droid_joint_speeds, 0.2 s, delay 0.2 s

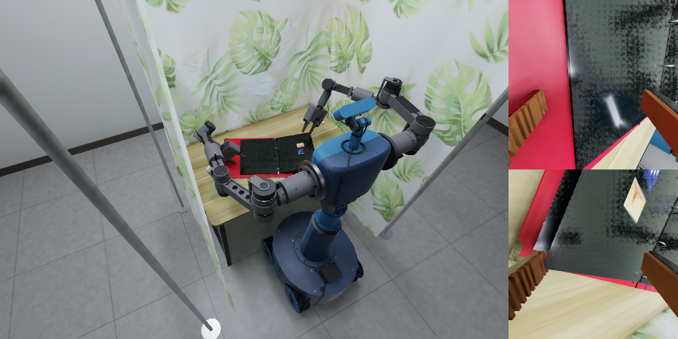R joints 5 80 -38 -59 -84 21, 473 -165 89, -16 50 -85, -5 86 51, 68. L joints 0 69 -26 -131 90 19, 482 289 41, -14 -65 -75, -31 -69 65, 67. Camera -444 649 1166, 57 -28 -78, -44 -90 0

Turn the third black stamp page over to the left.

[0.16, -0.04, 0.21, 0.48, -0.04, 0.24, 0.00, -0.38, -0.50, -1.21, -0.03, -0.14, -0.79, 0.00]
